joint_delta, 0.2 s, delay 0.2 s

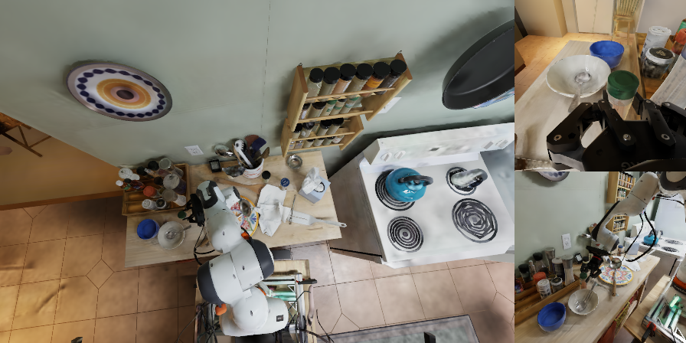R joints 3 22 17 -131 78 120 30, 406 363 78, -23 87 -44, 97 26 0, 41. Camera 286 -25 1206, 30 -1 -96, -4 -100 0

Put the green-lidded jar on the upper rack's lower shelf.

R491457493487484476527460
